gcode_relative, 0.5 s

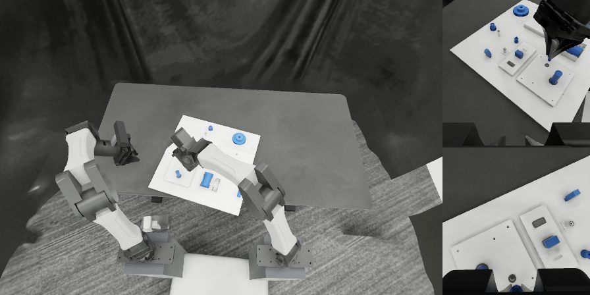R 323 112 55, 33 36 -87, 75 -66 1, 10. L 332 322 107, 29 -70 -65, -92 -39 1, 26. Camera -92 -14 961, 49 0 -87, 2 -100 1

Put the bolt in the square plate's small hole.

T1 G91 G1 X0.0 Y0.0 Z-0.5 A0.0 B0.0 C0.0 S0.0
T2 G91 G1 X0.0 Y0.0 Z0.0 A0.0 B0.0 C0.0 S25.2
